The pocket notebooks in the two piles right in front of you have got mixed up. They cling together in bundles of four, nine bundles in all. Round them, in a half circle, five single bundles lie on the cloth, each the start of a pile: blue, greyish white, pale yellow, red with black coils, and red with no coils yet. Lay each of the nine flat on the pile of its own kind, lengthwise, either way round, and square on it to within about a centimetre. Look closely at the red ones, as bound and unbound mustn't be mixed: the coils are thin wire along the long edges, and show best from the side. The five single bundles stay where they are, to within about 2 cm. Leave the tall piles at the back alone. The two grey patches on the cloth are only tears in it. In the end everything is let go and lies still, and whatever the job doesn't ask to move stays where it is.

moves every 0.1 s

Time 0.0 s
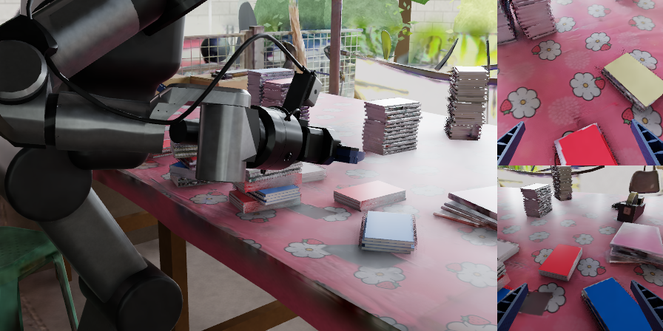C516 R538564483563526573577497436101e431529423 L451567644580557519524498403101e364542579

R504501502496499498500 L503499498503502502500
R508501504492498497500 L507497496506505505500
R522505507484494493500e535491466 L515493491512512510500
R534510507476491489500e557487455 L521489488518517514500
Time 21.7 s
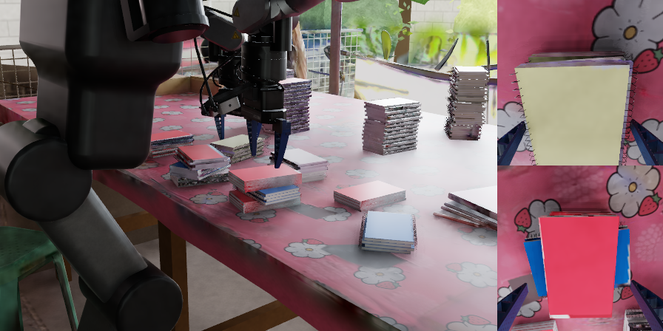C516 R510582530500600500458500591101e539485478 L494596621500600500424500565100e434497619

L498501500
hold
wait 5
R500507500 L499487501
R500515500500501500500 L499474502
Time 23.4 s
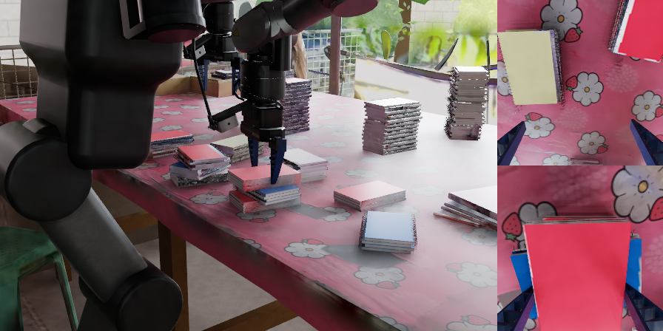C516 R509590530499600500459500591080e539490480 L482563638499600500424499565100e420481622

R501478502500500500483 L503497500
R501473502 L502497500e501491498
R502478502e500491494 L502498500e501489497
R502486502e500494495 L500499502
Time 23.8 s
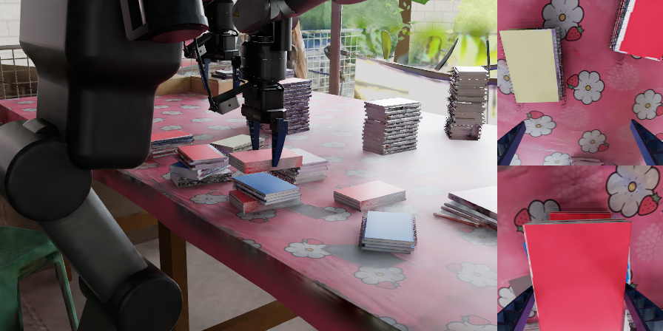C516 R510581530500600499459500591080e539485478 L483562638499600500424499565100e420479621

R500494501 L500500500
R500497500
hold
hold
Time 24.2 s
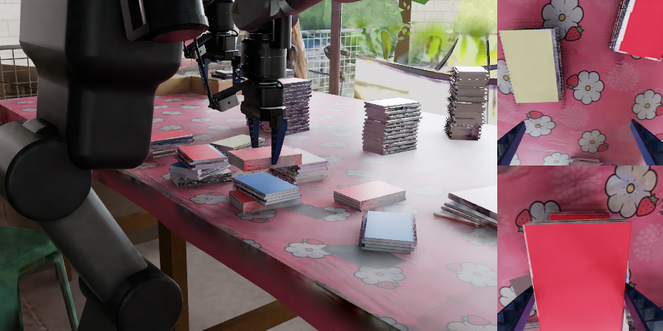C516 R509581530500600499458500591080e539485478 L482562638499600500424499565100e420479621

hold
hold
hold
hold
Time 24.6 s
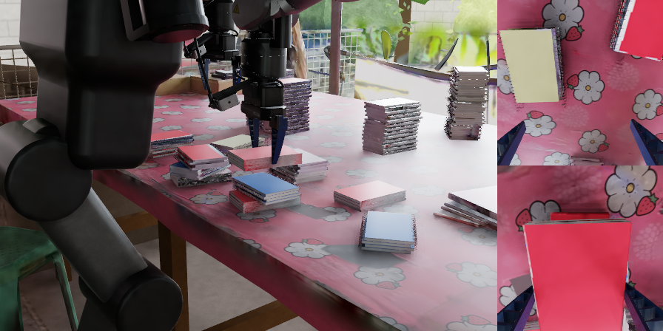C516 R510580530500600500459500591080e539485477 L483562638499600500424500565100e420479621

hold
R510500501
R520500501501499500490
R544502503501498499490 L499502491500496499500
R560504502500497500490 L498504483500492499500
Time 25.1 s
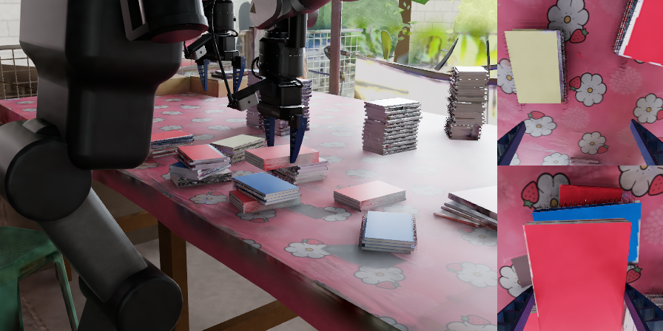C516 R522580531500600500453500588080e540485474 L482563635500600500421500561100e419478621

R572506502500498500490 L495508466500486500500
R574508503500498500490 L494511452500479500500e498491498
R572512503500498499490 L492514443500478501500e502492498
R569515503500498500490 L491514442501477501500
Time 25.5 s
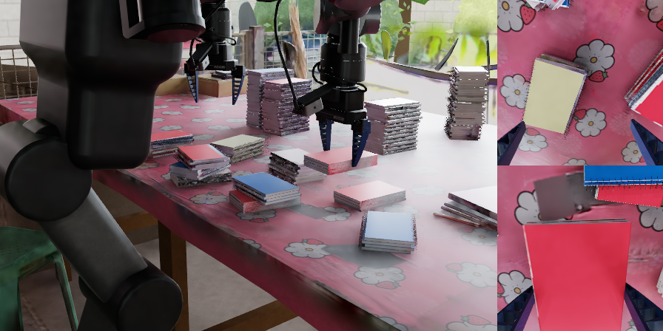C516 R552583533500600501447499585080e540488472 L480568615500600500405500531100e419476620

R551522501499499500490 L492516439500477500500
R537527500499500500490 L492516439500477500500
R515527500 L492517440500477500500
R505522499 L492517440500477500500
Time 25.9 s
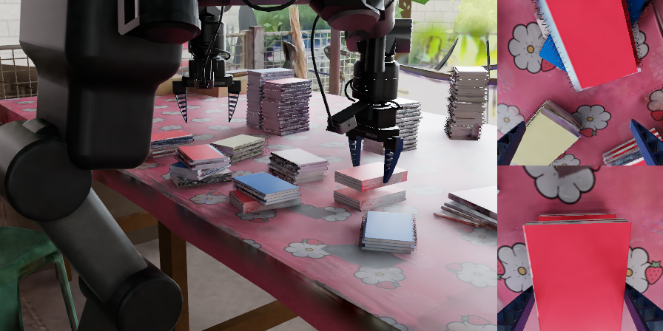C516 R565592533500600500447500585080e540496477 L476575589501600500400501491100e427476619

R499516499 L492517445500479501500
R500511499 L493517450500482500500e533518492
R500506499500500500522 L496513466500489500500e522518495
R500503499500500500522 L496511478499494501500
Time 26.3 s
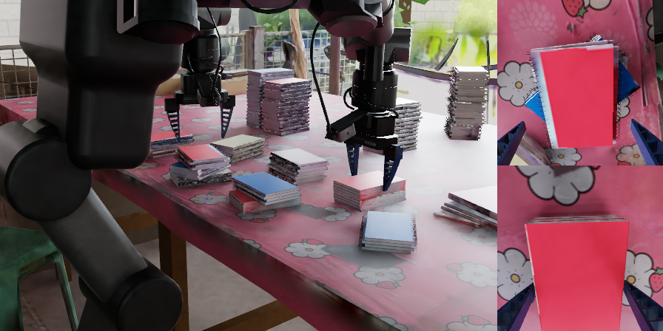C516 R564596534500600501447499585092e539498478 L474581572500600500405500468100e438481616

R501502498500500500515 L499506492500497500500
R501502498 L499502497
R500502499
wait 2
R500490499 L501509501500498500500
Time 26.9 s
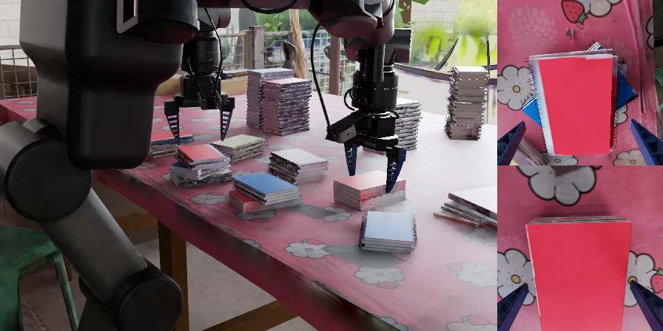C516 R564596533500600500447499585100e540497477 L474582571501600500406501466100e440483615

R501480499 L501516503500496500500
R506462489 L500519502500497501500
R510450478 L500519500
R515447469 L500516500500500500492
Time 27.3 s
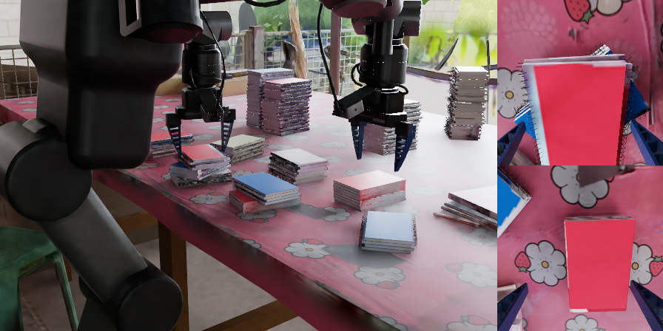C516 R567580526499600500447500585100e540489469 L474589571500600500407500464098e441487615

R515449466 L499512500500500500492
R515456465 L499506500500499500465
R515461466 L500502500500499500469e497507502
R510476476 L501494501500500500483e495502503
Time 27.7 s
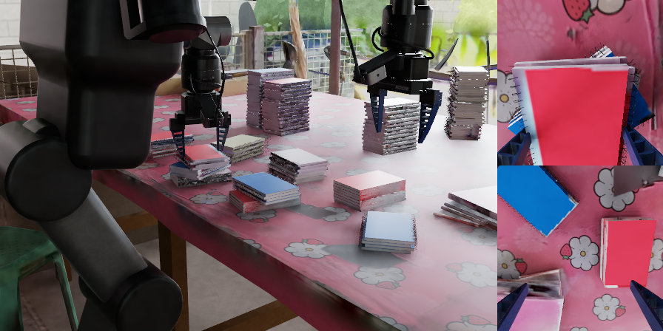C516 R573564512500600500447500585100e539481457 L474591571500600500407500463080e441489615

R507488485 L500488500499500500483
R501496494 L501479500500500500483
R500498498 L502473501
Re499491504 L504478501
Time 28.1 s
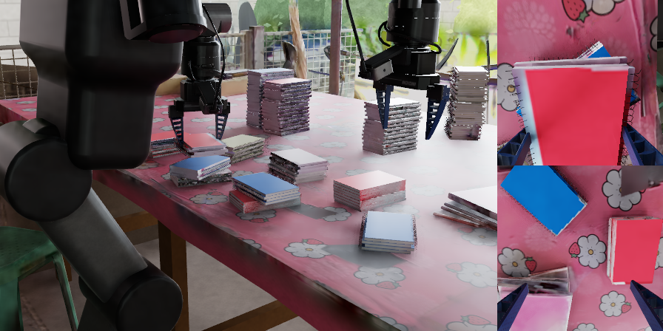C516 R574563509500600501447499585100e538480454 L473583571499600500407499463080e439485616

Re498490504 L503486501
R501498500 L501493500
R500499502 L501497500
R499500500 L501498500
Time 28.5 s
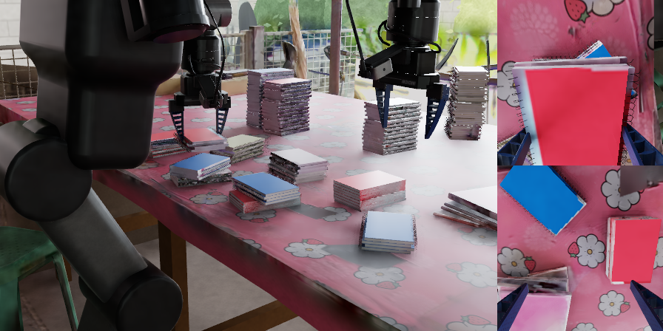C516 R574562509500600500447499585100e538478455 L474581571500600500407500463080e439483616

L501498500
L502499500
L501499501
hold
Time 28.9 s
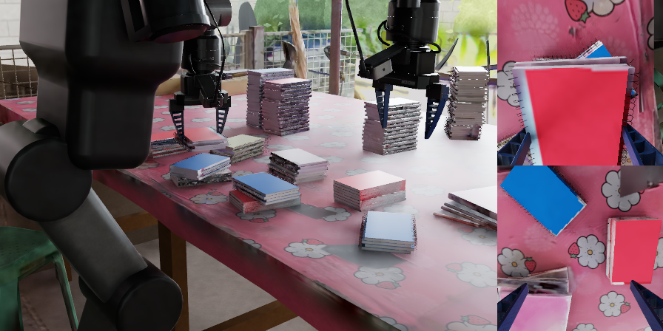C516 R574562509500600500447500585100e538477455 L474580571500600500407500463080e438483616

hold
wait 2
L497500508500504500490
L493499515500509500490
L484499531499517500490
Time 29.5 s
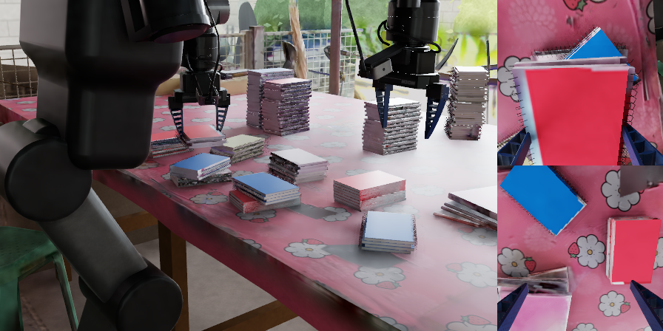C516 R574562509500600500447499585100e538477455 L473579576501600500403501475080e433482618

L477499545499524500490
L472500553500525501490
L471500554500528501490
R492503503499494499500e499495501 L471501556500528501490
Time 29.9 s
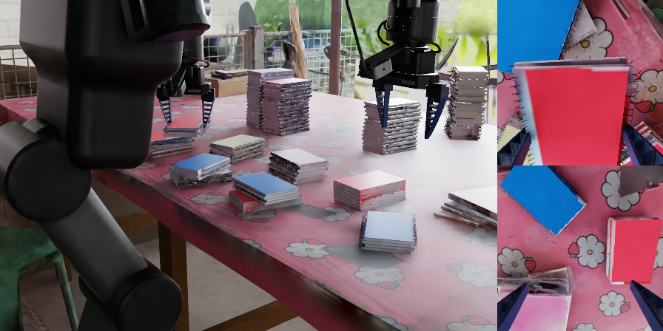C516 R574562509500600500445500584100e538477455 L463578598501600500402501520080e411479622

R484506505499489499500e499495500 L471501557500527500490e447500498
R466511511500477500500 L471503557500527500490e453502496
R454516515500467500500 L471504555500526501490
R469511509499480501500 L482503533500515501490
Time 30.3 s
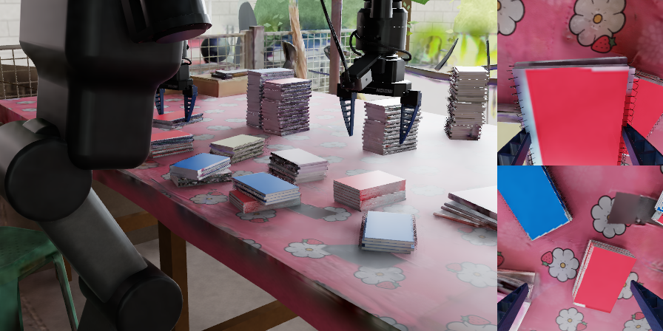C516 R560567514500600500421500562100e537476455 L452579620500600500418500557080e394478620

R466512510499478501500 L483506533500514500490
R451518516500466500500 L478510544499525500490
R438523519500460501500 L475516543500518501490
R440523518499460500500 L482521530500512501490
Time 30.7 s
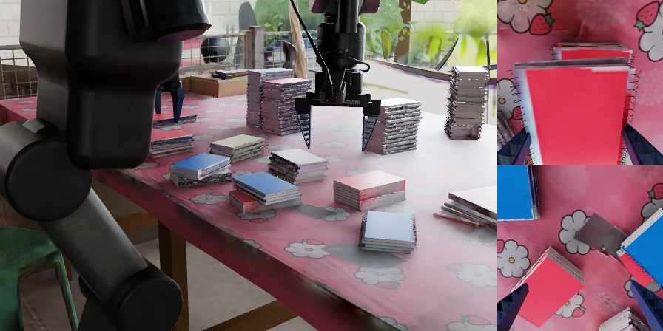C516 R541574521501600500401501517100e538478459 L446583636501600500438500578080e390478620

R440523518499461500500 L490522514500507501490
R439524518499461501500e504521531 L495521503
R444523516499464501500e503524532 L498516498
R448523515500467501500 L497512499
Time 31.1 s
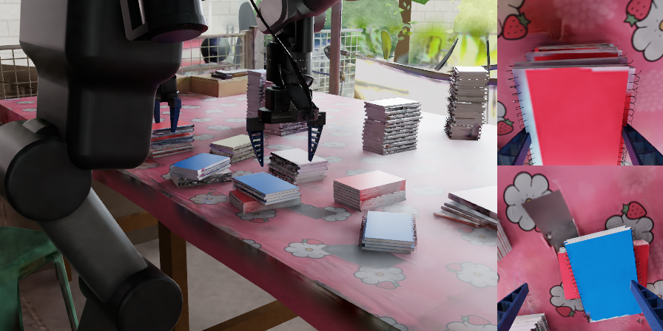C516 R518583528501600500407501463100e540485472 L444590638501600500441500581080e392481621

R465518509500478501500 L498507500500499500522
R478513504499488501500 L497503500500499501522
R492507502499495500500 L497502500500500501515
R497503501 L498502500
